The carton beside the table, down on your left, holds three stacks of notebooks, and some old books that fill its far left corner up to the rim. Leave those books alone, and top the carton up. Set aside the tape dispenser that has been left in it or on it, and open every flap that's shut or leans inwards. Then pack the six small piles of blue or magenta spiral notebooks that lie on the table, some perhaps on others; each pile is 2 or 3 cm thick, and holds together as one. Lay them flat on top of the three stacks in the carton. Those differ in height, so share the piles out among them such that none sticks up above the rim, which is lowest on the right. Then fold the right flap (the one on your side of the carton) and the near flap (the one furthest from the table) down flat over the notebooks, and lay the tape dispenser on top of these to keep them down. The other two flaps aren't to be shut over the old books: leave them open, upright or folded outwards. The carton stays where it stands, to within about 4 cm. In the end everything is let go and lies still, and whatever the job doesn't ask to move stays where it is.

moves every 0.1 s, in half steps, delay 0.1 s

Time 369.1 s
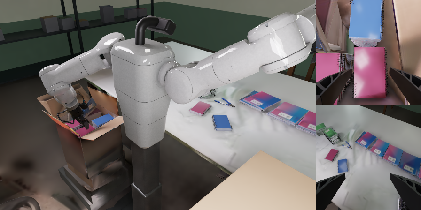C531 R638584472516581557596500472089e569539385 L386719554520596519571500429088e391606482

L548410538
L566414550500498500500
L562414551499496502500
L565414554500498502500
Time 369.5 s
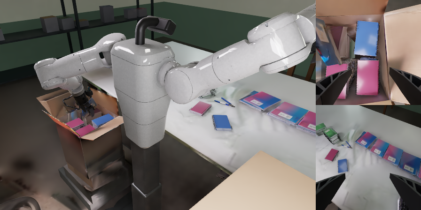C531 R638584472516581557596500472089e569539385 L394703560518597518573499432088e389599480

L565414556500498502500
L539448534
L516480515
hold
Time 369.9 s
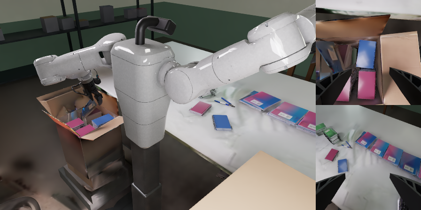C531 R638584472516581557596500472089e569539385 L406688570516597518574500433088e388597484

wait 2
L501498504e500498500
L506494515504502499500e498496509
L513488536508504498500e495494520
L517482553510506500500e492490535
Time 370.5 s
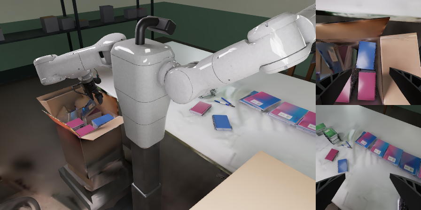C531 R638584472516581557596500472089e569539385 L406687571517597519574500433088e387596485

L526476572513508501500e491486547
L537470586516508498500e490484560
L553464598518510498500e492480568
L563458606520510497500e497478579
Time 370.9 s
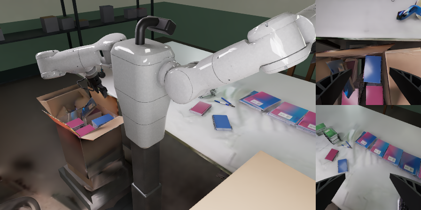C531 R638584472516581557596500472089e569539385 L413682587519594528571506430088e386593495

L581452612521510495500e500476586
L593452613521510493500e509474595
L612450613521510493500e516474601
L627448609518508491500e526474607
